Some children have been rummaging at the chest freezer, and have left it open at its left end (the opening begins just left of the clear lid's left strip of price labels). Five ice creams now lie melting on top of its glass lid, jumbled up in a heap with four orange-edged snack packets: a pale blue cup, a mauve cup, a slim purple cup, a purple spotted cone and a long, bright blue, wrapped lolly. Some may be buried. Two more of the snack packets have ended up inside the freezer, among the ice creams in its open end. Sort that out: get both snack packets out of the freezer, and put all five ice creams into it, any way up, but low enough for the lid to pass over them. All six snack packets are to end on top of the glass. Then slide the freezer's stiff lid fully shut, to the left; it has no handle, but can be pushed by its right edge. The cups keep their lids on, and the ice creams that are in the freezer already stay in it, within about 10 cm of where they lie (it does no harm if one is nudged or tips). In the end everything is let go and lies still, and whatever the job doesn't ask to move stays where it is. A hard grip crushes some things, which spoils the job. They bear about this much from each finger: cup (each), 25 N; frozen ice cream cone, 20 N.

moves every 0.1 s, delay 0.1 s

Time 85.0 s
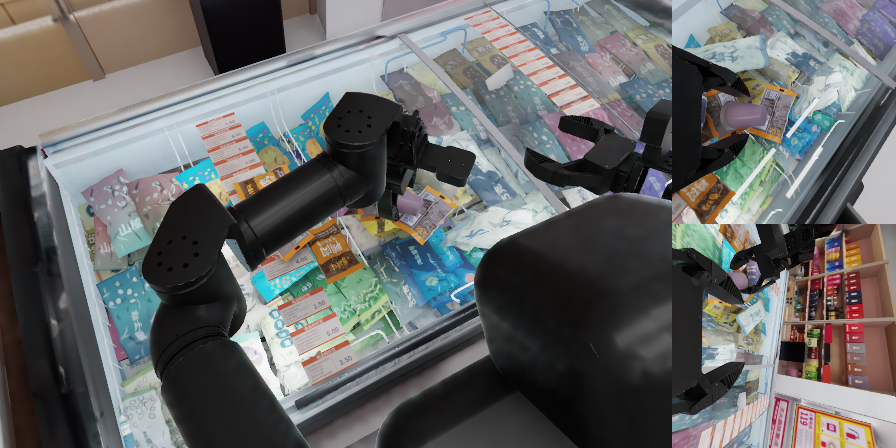C559 R577650381434526571573500568094e628674269 L526686370519598510459517410065e460623297

L502504500
L502501500
hold
hold
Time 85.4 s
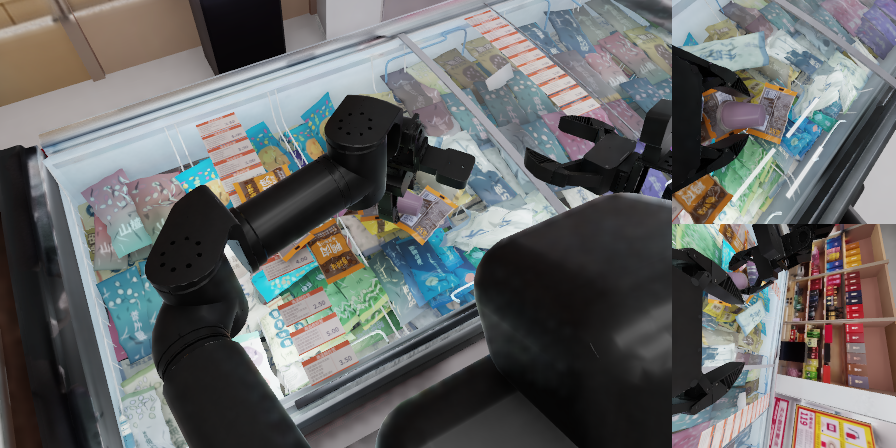C559 R577650381434526571573500568094e628674269 L527687370519598510459517410065e460623297

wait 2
L500500500500500500494
L500500500500500500494
L500500500500500500488
L500500500500500500488
L500500500500500500488
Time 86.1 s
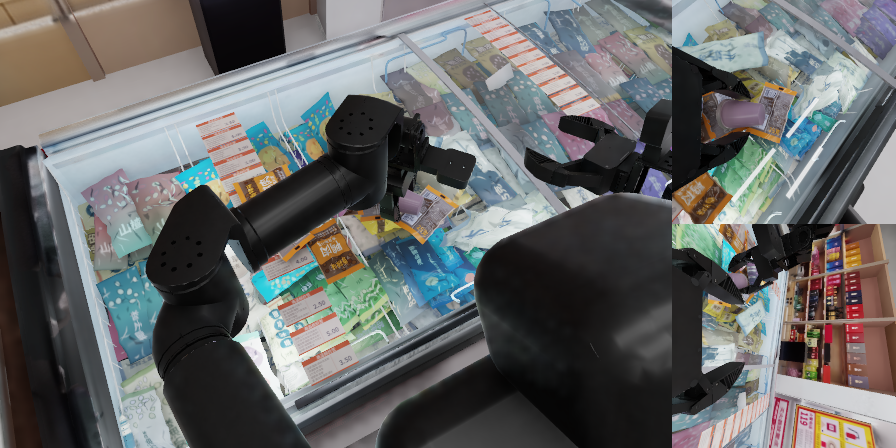C559 R577650381434526571573500568094e628674269 L527687370519598510459517410054e460623297

L500500500500500500488
L500500500500500500488
L500500500500500500488
L500500500500500500488
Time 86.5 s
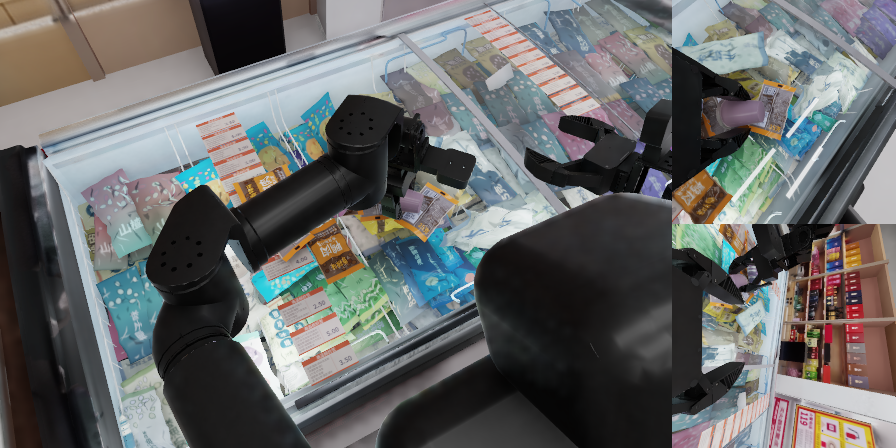C559 R577650381434526571573500568094e628674269 L527687370519598510459517410044e460623297

L500500500500500500488
L500500500500500500494
L500500500500500500494
L500492500500500500494
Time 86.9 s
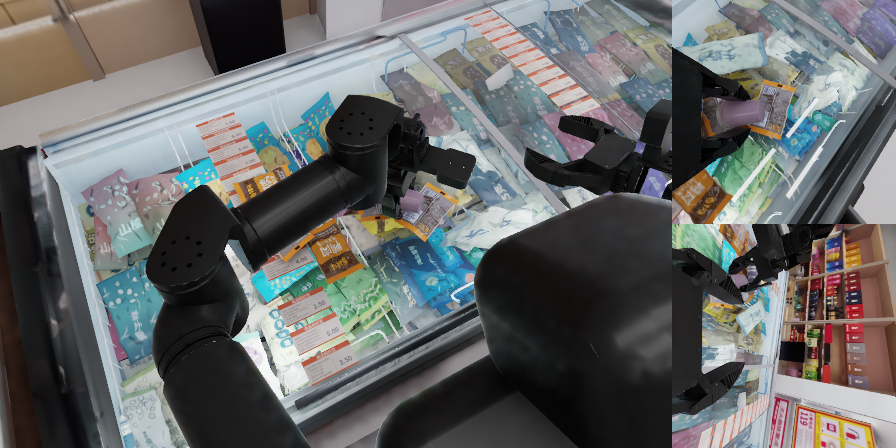C559 R577650381434526571573500568094e628674269 L527687370519598510459517410044e460623297

L500483500500500500504
L501469500
L501460501
L500473502
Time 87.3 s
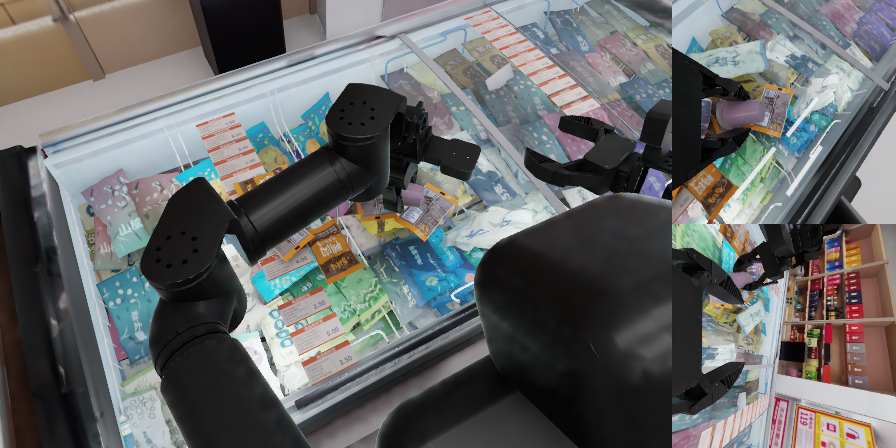C559 R577650381434526571573500568094e628674269 L527678369518598509459516410044e460620297

L500490501
hold
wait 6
L491501492500497500500
L481502484499495501500
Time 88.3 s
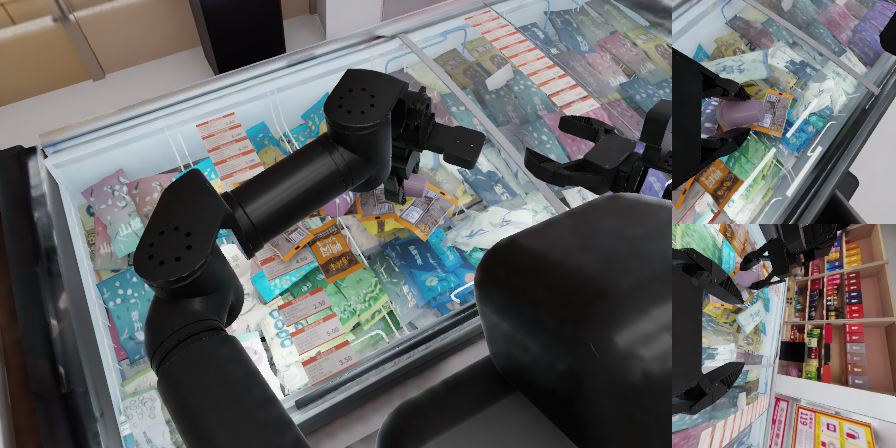C559 R577650381434526571573500568094e628674269 L526675368519598510461517410044e457618296

L476503478499495501500
L475503476499494501500
L474504475499494501500
L485502485500497501500
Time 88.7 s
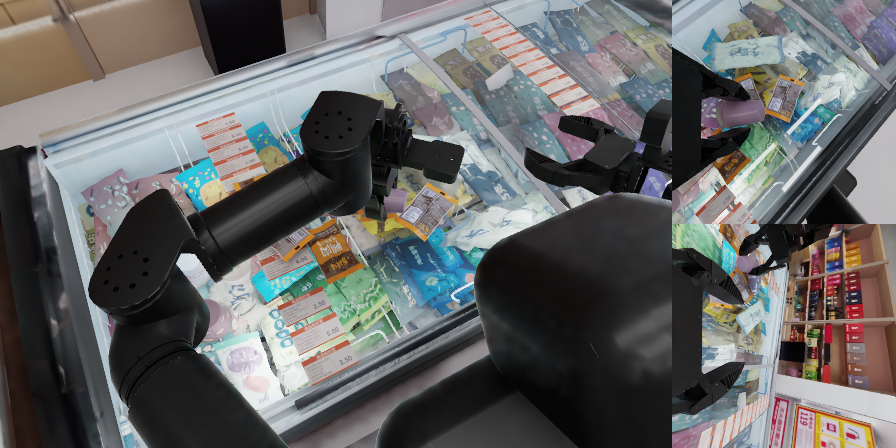C559 R577650381434526571573500568094e628674269 L515676359517598510469515406043e449619290

L485503484499497501500
L479503479499495501500
L472504476499493501500
L485503485500497501500
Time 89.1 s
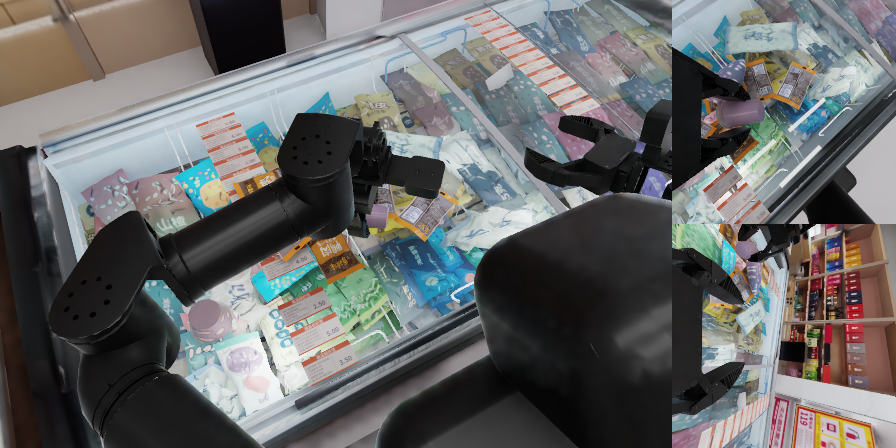C559 R577650381434526571573500568094e628674269 L506677351515598510476513404043e442619283

L485503485500497501500
L479503479499495501500
L473504476499493501500
L485503485500497501500
